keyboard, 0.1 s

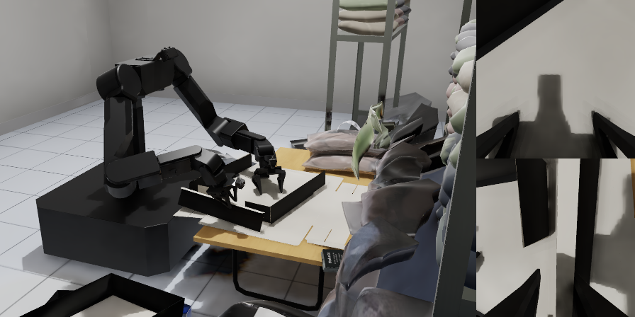R -23 727 1547, 42 90 15, -53 37 -76, 33. L 129 777 1755, 14 78 -61, -98 0 -22, 80. Camera 793, 0 34 94, 100 0 0

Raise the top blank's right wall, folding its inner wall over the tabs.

R> d1 f1 w2 x4
